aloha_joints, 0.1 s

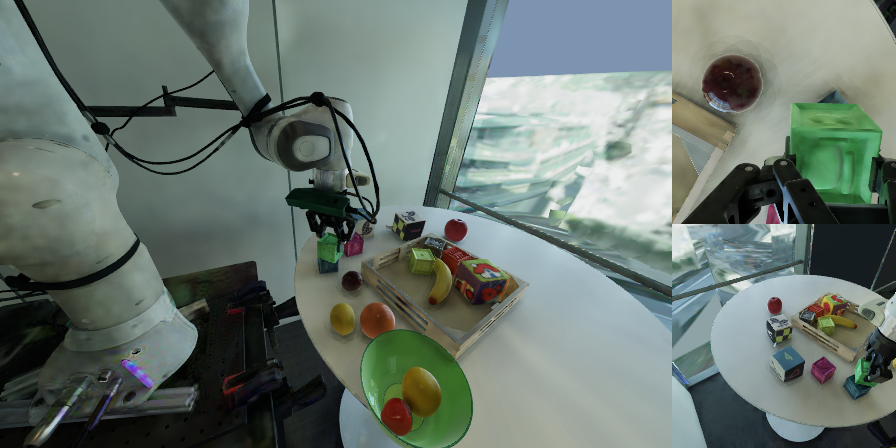R joints 16 -3 -2 -154 1 151 -27, 402 101 89, 1 0 -100, -67 74 0, 49. Camera 226 -364 427, 33 81 -48, 93 -36 2
[0.281, -0.058, -0.036, -2.689, 0.009, 2.640, -0.476, 0.55]

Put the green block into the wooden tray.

[0.267, -0.124, -0.046, -2.649, -0.002, 2.529, -0.468, 0.10]
